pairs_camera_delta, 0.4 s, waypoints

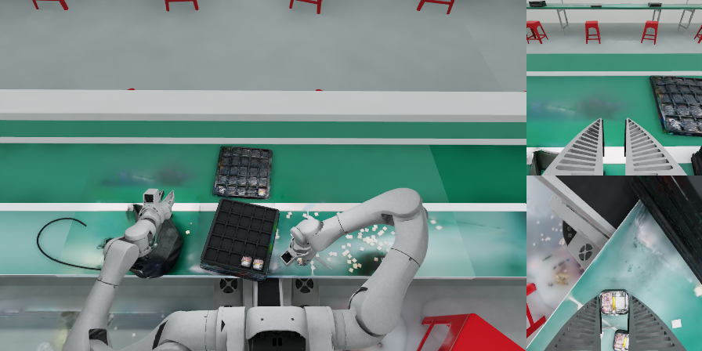R 156 345 1328, 6 49 87, -62 -66 42, 41. L -393 74 1306, 0 -38 92, 100 1 1, 30. Camera 1341, 1 -54 -84

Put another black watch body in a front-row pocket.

R: position x=-41 y=-28 z=-50 rotation rx=-1.3 ry=-13.1 rz=-20.0 grip=-5 | L: position x=+0 y=+0 z=+0 grip=+1
